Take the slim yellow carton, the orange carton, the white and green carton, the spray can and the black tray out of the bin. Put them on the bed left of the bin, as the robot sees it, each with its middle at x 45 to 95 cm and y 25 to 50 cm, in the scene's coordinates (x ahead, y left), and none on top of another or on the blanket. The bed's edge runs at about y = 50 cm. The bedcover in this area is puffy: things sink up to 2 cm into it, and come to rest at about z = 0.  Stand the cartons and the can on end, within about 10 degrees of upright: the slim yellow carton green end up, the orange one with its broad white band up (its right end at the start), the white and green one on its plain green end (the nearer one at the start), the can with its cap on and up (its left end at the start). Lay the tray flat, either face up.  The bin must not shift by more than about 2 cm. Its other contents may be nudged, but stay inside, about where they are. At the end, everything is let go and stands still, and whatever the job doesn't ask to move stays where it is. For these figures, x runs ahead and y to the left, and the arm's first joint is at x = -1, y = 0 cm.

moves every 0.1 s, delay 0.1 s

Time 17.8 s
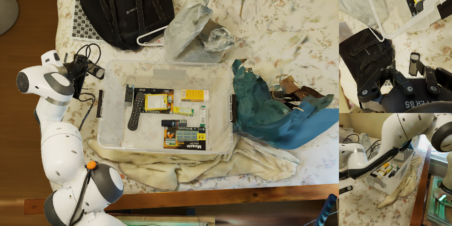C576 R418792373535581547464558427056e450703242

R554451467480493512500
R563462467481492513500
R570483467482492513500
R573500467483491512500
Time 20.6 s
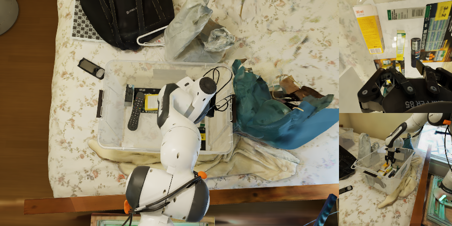C576 R518830337476597501487498401056e504696246

R502500514503501503500
R502500513502501503500
R502501511502501503500
R502502508
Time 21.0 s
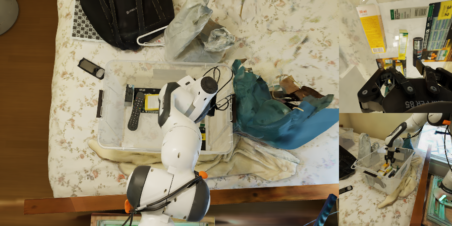C576 R518830340475597503487500401056e505697246

R500502504
hold
R498500499
R498498498
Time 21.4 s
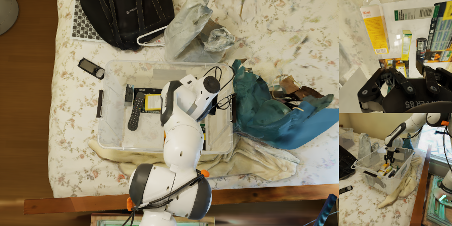C576 R519831342473596504486501401056e506698247

R499498498
R499498497
R500498497
R500498497
R500498497
R500498498
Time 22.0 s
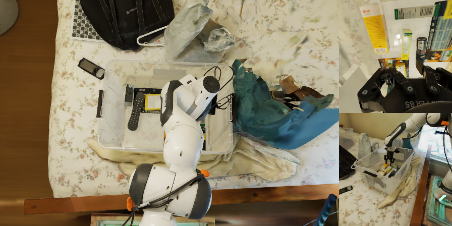C576 R518831342473596504486500401056e506698247

R500498498
R501498498
R501498498
R501498499
R501498499
R501499498
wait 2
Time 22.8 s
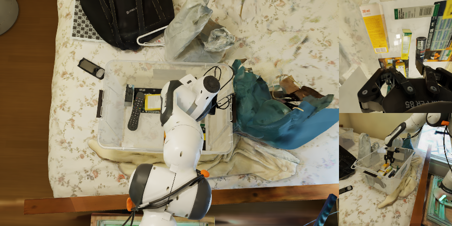C576 R518830341473596504486500401056e506698247

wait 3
R500508500
R501515502
R503526504500501499500
R506536508500502499500
R507542509
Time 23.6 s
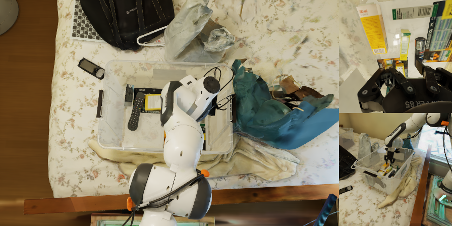C576 R518832340473596503486499401056e506699248

R508545511501503499500
R508542513502502499500
R507538514503502499500
R506532514503501500500
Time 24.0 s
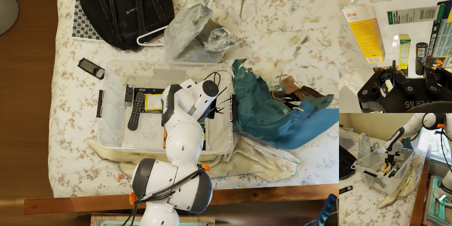C576 R519842339473596501485497401056e508703251

R505527512503501500500
R504522512503501500500
R504519512504501500500
R503515510504500501500
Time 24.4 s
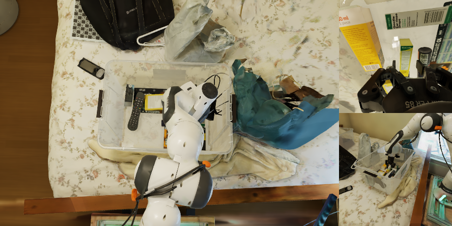C576 R520848338474597501484497401056e508707254

R502512508504500501500
R501510508504500501500
R501509509504500501500
R500508509504500500460
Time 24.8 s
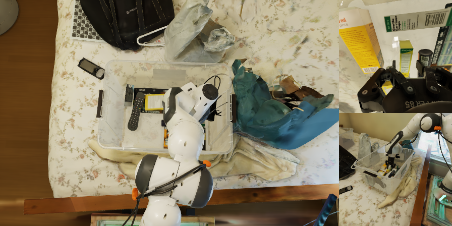C576 R520850338474597501484497401056e509708254

R500508509503501500460
R499508509503501500460
R499508509503501501460
R499507508503500501466
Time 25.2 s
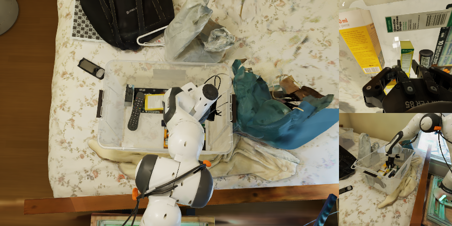C576 R520850339474597502484498401029e509708254

R500506505502500501476
R500505504501500500480
R500505504501500500480
R500505504501500500480
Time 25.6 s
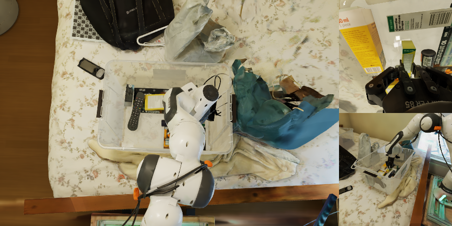C576 R520850339473596504484499401021e510708254

R500505504
R500505503
R500505503
R501499503
R501493502
R502482502
R503471501
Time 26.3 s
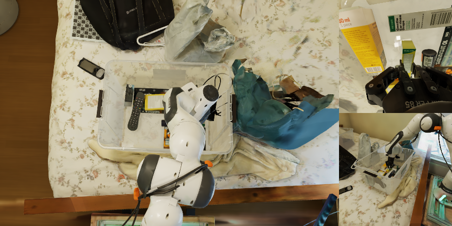C576 R520850340473596504484500401021e510708254

R504456500
R503442498
R494431496499497497490
R484424495499496494490
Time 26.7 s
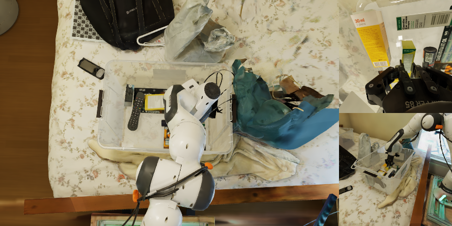C576 R521843343474596507484503401021e509705252

R469423495499493488490
R455426494499492484490
R446429493500491481490
R444433493501491480490
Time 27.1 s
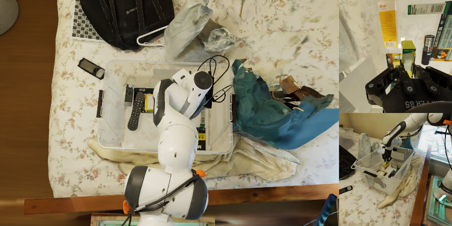C576 R513823348481598509493508401021e502695246

R447435494503491479490
R452436495504491479490
R455437496506492480490
R456437497506492480490
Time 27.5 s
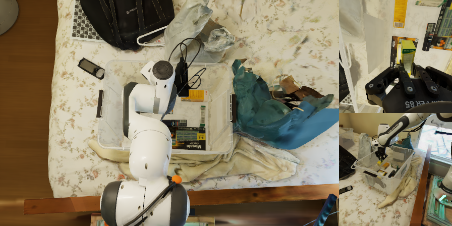C576 R493806352498599513508513401021e490687238

R456437497507493480490
R457438497507493480490
R456438497507493480490
R456438499508494479490
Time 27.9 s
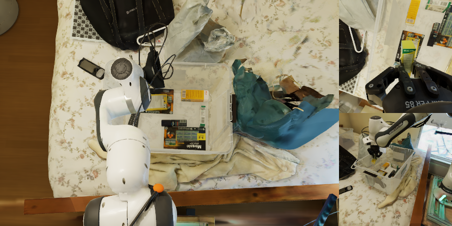C576 R476791355513597522524519405021e482683232

R455440503509494479490
R453442505509494479490
R450448507510494478490
R447453509511494478490
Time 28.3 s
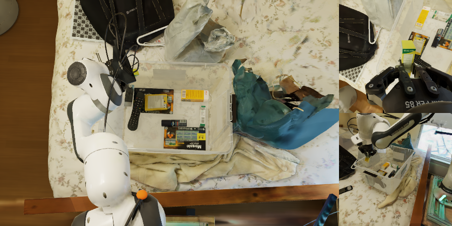C576 R457776357526591533539522411021e476681227

R443464511512494478490
R439475515513494477490
R442495518514494477490
R445511521515493476490
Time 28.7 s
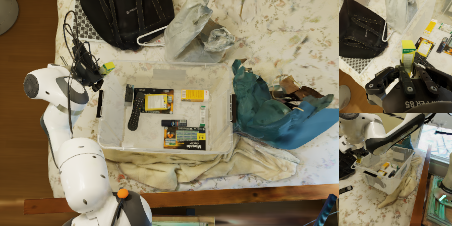C576 R436768358538580546555521419021e468683227

R455532522515494477490
R465545522515494477490
R475553522515495478490
R482555522515494479490
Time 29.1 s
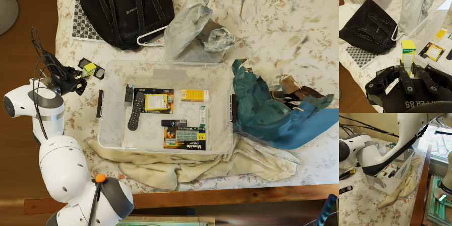C576 R420782360546566559568515429021e456692234

R486555522516494479490
R487554521517493480490
R488552520517493480490
R487550520518492481490
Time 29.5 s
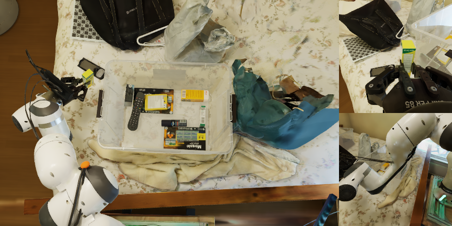C576 R414805362551552568578506437021e444706240

R488541519517493484490
R488533519516494487490
R490521519515496490490
R492512519514497493490
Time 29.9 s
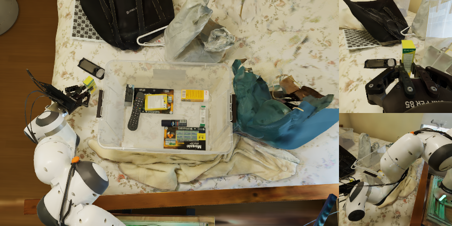C576 R411826363552539576583498445021e435721244

R493505518513498495490
R495501516512499497490
R496498515511499498490
R496496514511500499490
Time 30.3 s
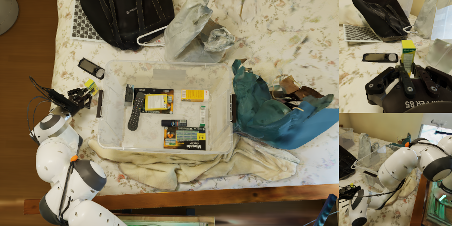C576 R410836364552535578584495446021e432731245

R496493514511500499490
R497492513511500499490
R497491512511500499490
R497490512510500499490
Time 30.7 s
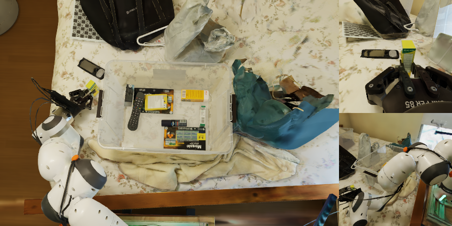C576 R410842364552535578584495446021e431736246

R497488512510500499490
R497490511510499500490
R498493511509499500490
R498495510509499500490
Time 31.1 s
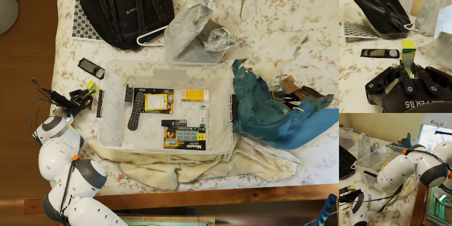C576 R410842365552533579584496446021e431739246

R498498510508499500490
R499499509508499500490
R500500509508499501490
R500501509507499501490
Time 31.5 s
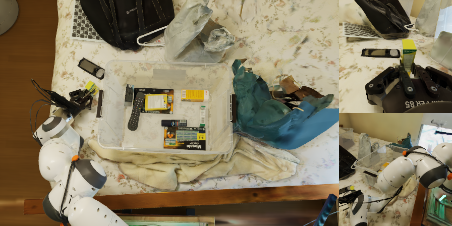C576 R409843365552532579584496446021e430740246

R501500509507499501490
R501499509507499501490
R501498509507499501490
R501498508507499501490
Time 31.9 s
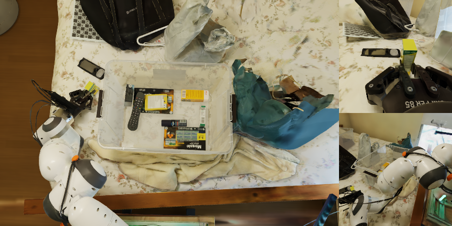C576 R409844365552531579584496446021e430741246

R501498508507499501490
R501498508506499501490
R501498508506499501490
R501498508506499501490
R500499504503500501526
R500500499500500500526
R500500499500500500525
R500496501501500500517
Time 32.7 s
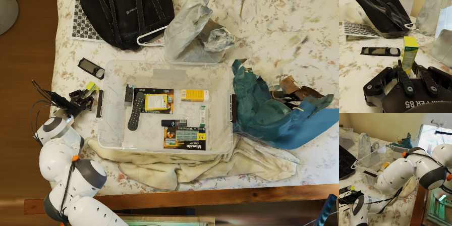C576 R409846364552532579584495446034e430742246

R499489503502500500508
R499485505
R495482501
R492480496
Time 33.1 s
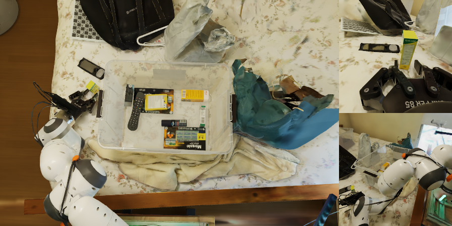C576 R410848363552532579584494447047e430743246

R487477487
R483474479
R484462471502503500500
R488452465501506500500
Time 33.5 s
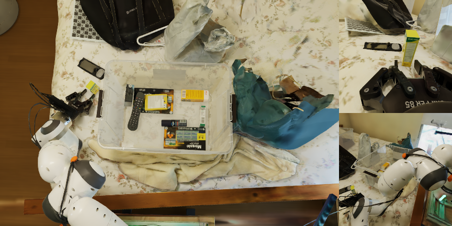C576 R405847361551534579585495448047e429741245

R498434467499509502500
R507420470497512503500
R517409476495514504500
R524404480494516504500
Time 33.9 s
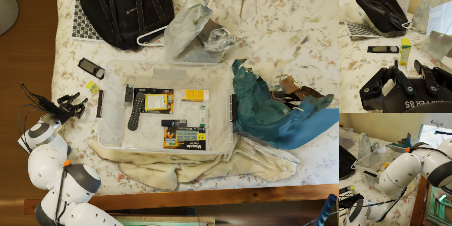C576 R401835353556537574581496441047e429731241

R527405481493516505500
R528408480493516505500
R530411479493515505515
R531413478494515505515
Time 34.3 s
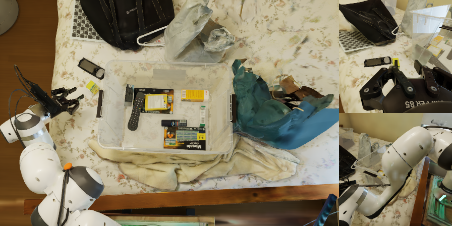C576 R405810351563546562572496430048e435715239

R537417477494516506512
R544421477494516507500
R557432477494517507500
R567442477494517508500
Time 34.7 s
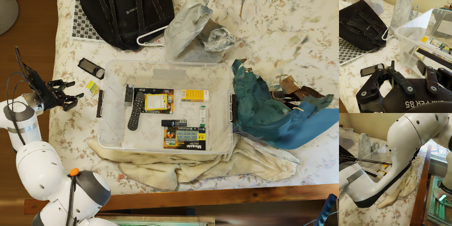C576 R413788348568555549561495421062e443702235

R578459477494517508500
R584472476495516508500
R586488475495516508500
R584500475496515509500
